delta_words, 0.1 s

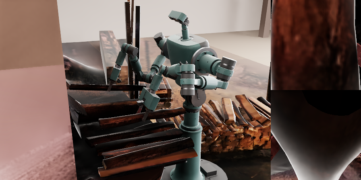R -164 672 1876, -36 92 -16, 2 -16 -99, 74. L 32 718 1551, -39 91 -13, -33 -1 94, 77. Camera 823, 0 34 94, 100 0 0

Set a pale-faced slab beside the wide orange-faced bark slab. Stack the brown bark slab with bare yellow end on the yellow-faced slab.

R right 36 near 40 ccw 4 close 41 L right 2 up 1 near 42 ccw 2 tipleft 1 close 41
